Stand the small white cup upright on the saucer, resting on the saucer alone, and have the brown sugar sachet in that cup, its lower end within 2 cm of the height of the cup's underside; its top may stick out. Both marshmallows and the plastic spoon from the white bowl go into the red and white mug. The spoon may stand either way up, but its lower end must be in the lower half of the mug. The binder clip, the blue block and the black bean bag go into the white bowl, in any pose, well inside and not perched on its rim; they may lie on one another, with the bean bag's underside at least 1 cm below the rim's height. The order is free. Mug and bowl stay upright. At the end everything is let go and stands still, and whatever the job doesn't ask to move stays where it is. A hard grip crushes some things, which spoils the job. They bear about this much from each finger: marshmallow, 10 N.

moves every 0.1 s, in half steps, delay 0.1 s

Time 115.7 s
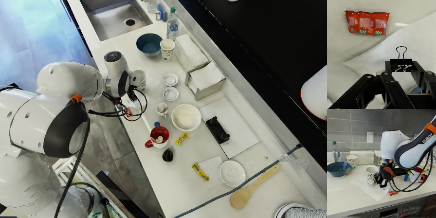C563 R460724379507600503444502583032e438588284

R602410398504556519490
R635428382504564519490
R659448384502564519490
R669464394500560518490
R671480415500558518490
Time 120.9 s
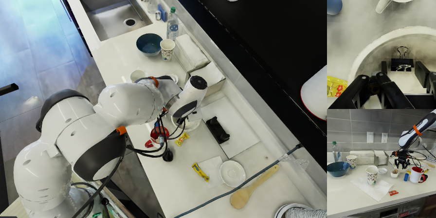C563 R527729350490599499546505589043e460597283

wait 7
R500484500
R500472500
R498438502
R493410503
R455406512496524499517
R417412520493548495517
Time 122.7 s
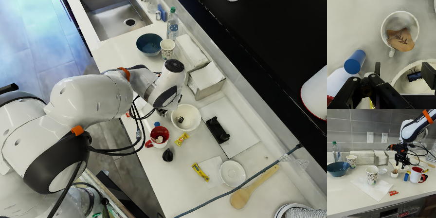C563 R506711352496600499577504563060e444585274

R436478412500550490500
R458484431502536492500
R473488450501526496500
R485490471503516496500
R494492487502510498500
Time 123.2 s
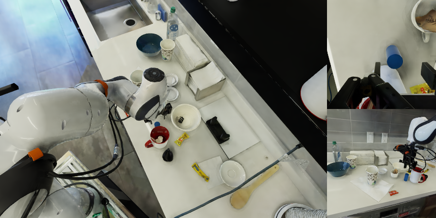C563 R495709339500600498591501541060e434579263

R499494496
R502494500
R504494503
R504494503
R502494502
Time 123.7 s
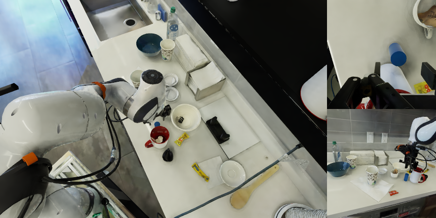C563 R495708338500600499593501538060e432578261

R502496502
hold
hold
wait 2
R502512498496506499500
R505526495492512498500
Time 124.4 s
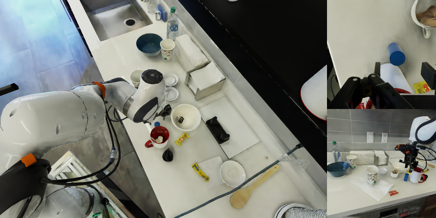C563 R495708338500600499593500537060e432578261

R505546495492510498500
R505566495492508498500
R506570499
R506570501
R506558503
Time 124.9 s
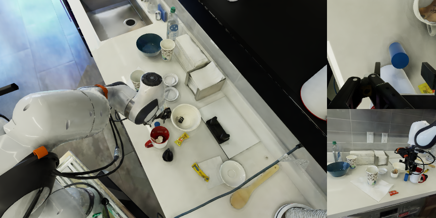C563 R495714337501600496595500532060e435579264

R506546503
R506536503
R506528501
R506522501
R506516501
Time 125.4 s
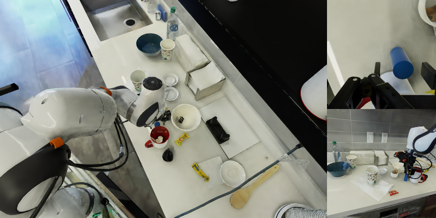C563 R495720337501600496595500532060e438581268

R504514501
R504512501
R504512501
R504512501
R504510501
R504508501
R504504501
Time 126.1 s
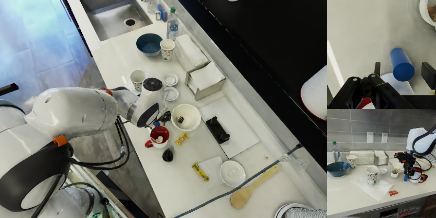C563 R496722337501600495595500532060e438581269

R504500503
R504498503
R504496503
R504498501
R502498500
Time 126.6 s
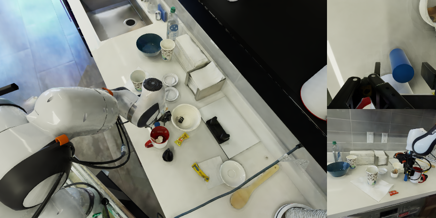C563 R496722338502600495595500532060e439582270

hold
hold
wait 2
R498500498500500500460
R498500498500500500460
R498500498500500500460
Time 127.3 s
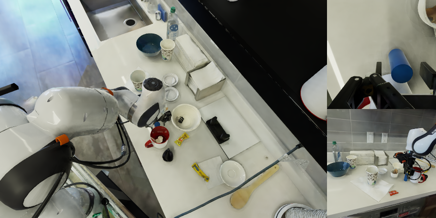C563 R496722338502600495595500532052e439582270

R498500498500500500460
R498500498500500500462
R498500498500500500470
R498500498500500500470
R498500498500500500470
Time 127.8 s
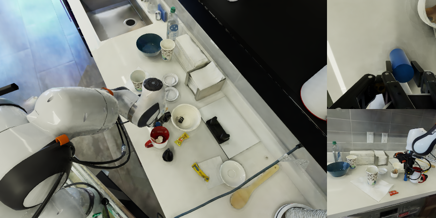C563 R496722338502600495595500532030e438581269

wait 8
R498486500
R498470502
R501440506
R504410511
R524384535500502500490
R544370557502506500490
R589398568502510502490
R627432572502514502490
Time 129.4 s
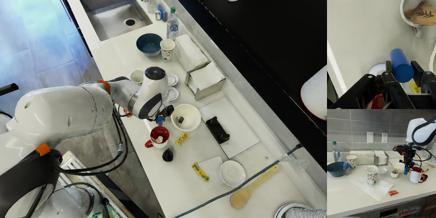C563 R501707341503600495595499531030e436580266

R645478551499516504490
R650512533499514506490
R628528513498510508490
R606526502500506508490
R573514502500502508490
